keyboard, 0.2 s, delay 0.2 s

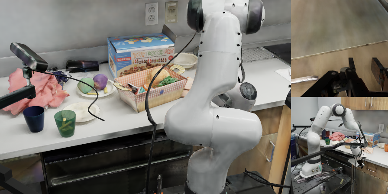R 306 931 1321, -15 89 43, -98 -9 -15, 31. Camera 1016, 0 49 87, 100 0 0

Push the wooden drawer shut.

> d4 r18 s11 k3 l1 z57
